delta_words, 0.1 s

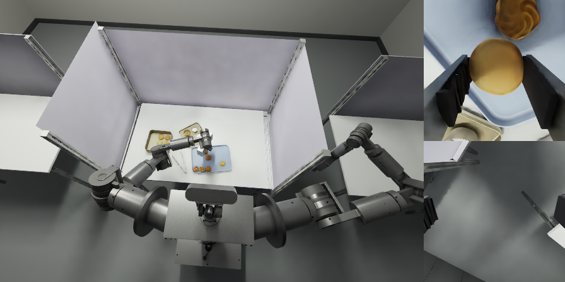R 635 1057 392, 0 100 1, 81 -1 58, 96. L -36 1364 614, 0 100 0, -43 0 -90, 39. Camera 1428, 1 89 46, 100 -1 0

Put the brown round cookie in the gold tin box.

L left 6 up 4 away 2 tipaway 0 close 3
